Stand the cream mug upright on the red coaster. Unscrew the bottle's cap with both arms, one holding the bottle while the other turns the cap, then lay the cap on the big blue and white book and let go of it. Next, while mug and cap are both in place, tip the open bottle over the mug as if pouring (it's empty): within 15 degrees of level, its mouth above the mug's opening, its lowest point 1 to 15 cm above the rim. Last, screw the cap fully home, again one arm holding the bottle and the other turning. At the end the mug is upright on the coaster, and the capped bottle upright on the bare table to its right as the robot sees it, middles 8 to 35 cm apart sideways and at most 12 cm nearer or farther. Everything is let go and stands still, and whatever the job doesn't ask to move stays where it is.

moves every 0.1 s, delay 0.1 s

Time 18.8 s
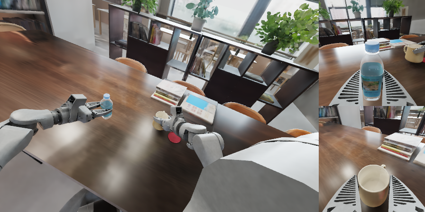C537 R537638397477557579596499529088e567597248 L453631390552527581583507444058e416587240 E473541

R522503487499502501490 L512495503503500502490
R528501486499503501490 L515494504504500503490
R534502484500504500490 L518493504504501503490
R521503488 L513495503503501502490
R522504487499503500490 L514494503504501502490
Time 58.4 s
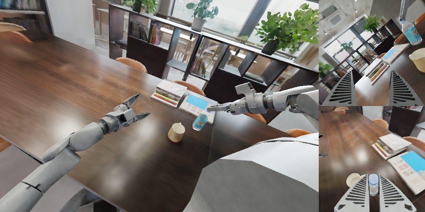C537 R595599389458573554579500561027e627550264 L502608386557499582563565457104e426593237 E473541

R515528493498498497490 L496502497
R513534492498498497490 L497502497
R514533492498498497490 L498501497
R513530493498498497490 L498501498
R511527494499498498490 L498502500
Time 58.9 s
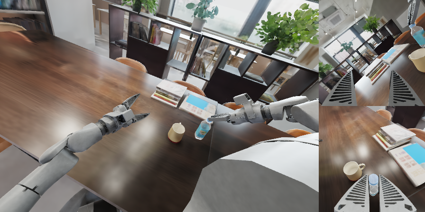C537 R602614385459577549577500564027e627549261 L501608385557499582563565457104e426593235 E473541

R507520498 L499502500
R505514500 L499502500
R504507502 L499502500
R504505502 L499502500
R505504501500501499534
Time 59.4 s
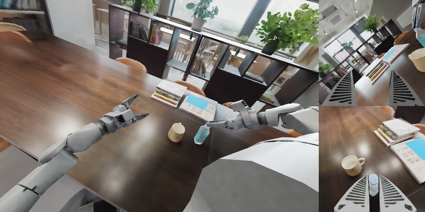C537 R603621384458577548575500566027e627551260 L501608385557500582563565457104e425593235 E473541

R505503501500501498534
R505503500500501498529
R503502500500500499506
R504502500
R504502500
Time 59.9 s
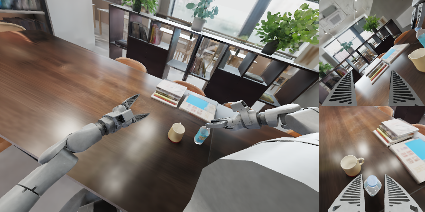C537 R604622384459577549576499565058e627551260 L501608384557500582563565457104e425593235 E473541

hold
R502495498
R504490496
R508481492
R510478489
